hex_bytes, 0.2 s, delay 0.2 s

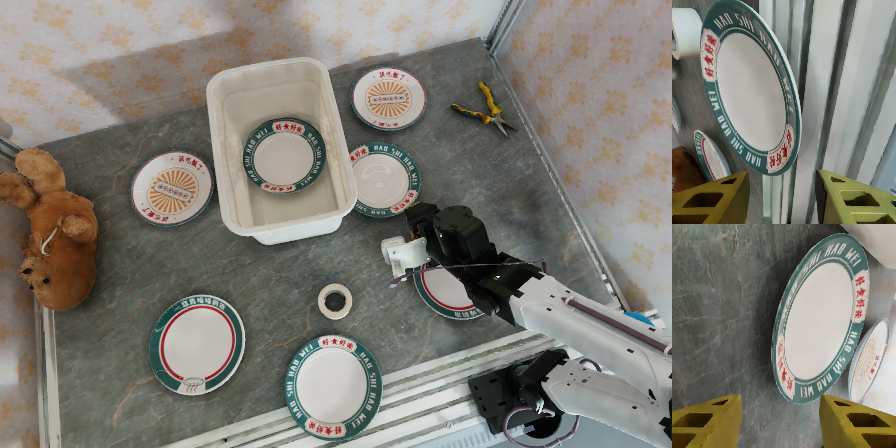R 156 685 219, -33 69 64, -31 -72 62, 40. L 44 682 -197, -28 68 67, 24 73 -64, 34. Camera 753, 0 95 30, 100 0 0

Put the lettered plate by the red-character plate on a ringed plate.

7F27FA8D280C7FD8029528047F48E68047F8803A1C
